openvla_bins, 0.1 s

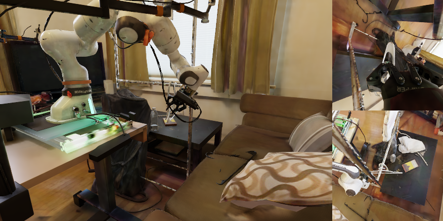R 24 0 1183, -55 67 50, -83 -52 -20, 40. Camera 596, 0 -96 -27

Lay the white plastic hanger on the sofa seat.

127 130 129 128 128 128 113
